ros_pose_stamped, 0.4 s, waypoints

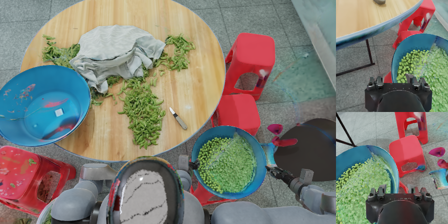R 339 -585 -125, 59 26 -76, 3 -95 -30, 56. L 354 -163 -109, 57 -23 -79, -10 -97 21, 57. Camera -28 -30 1206, 44 1 -90, 6 -100 2
right_pose: {position: {x: 0.3395, y: -0.5851, z: -0.1251}, orientation: {x: -0.938, y: 0.031, z: -0.312, w: 0.148}}
right_gripper: {position: 0.0559}
left_pose: {position: {x: 0.3539, y: -0.1627, z: -0.1092}, orientation: {x: 0.945, y: -0.017, z: 0.303, w: 0.118}}
left_gripper: {position: 0.0569}

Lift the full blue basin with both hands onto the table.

right_pose: {position: {x: 0.3841, y: -0.5650, z: -0.1875}, orientation: {x: -0.938, y: 0.034, z: -0.316, w: 0.142}}
right_gripper: {position: 0.0569}
left_pose: {position: {x: 0.3995, y: -0.1782, z: -0.1777}, orientation: {x: 0.943, y: -0.020, z: 0.309, w: 0.126}}
left_gripper: {position: 0.0563}
